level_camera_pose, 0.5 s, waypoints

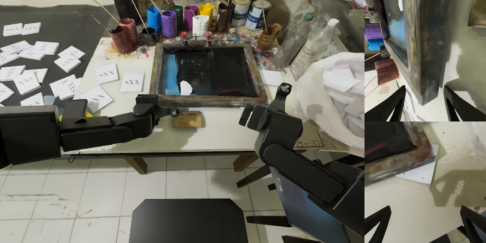R 256 447 265, 26 78 57, 92 -2 -39, 97. L -118 494 371, 0 54 84, 0 84 -54, 54. Base. Camera 526, 0 86 50, 100 0 0
R564612316526578557592498461097 L470624343500554584500584446054 B500500500

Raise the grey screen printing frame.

R564612316526578556592498461100 L470621344498558582498582442054
